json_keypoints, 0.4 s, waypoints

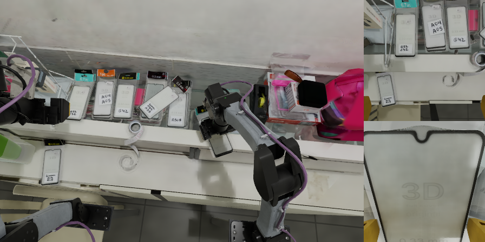R 348 -141 28, -2 -1 -100, 42 -91 0, 74. L 277 359 308, 49 2 -87, 1 -100 -1, 93. Camera 54 -26 879, 36 2 -93, 10 -99 1
{"right": {"points": [350.1, -139.9, 147.9, 328.0, -98.2, 27.9, 367.2, -183.5, 27.8]}, "left": {"points": [218.2, 357.0, 412.8, 277.4, 302.3, 307.4, 275.8, 415.3, 308.5]}}

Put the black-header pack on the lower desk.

{"right": {"points": [343.1, -146.5, 210.9, 332.7, -104.0, 91.0, 349.1, -189.4, 90.8]}, "left": {"points": [218.2, 357.0, 412.9, 277.3, 302.3, 307.5, 275.8, 415.3, 308.6]}}
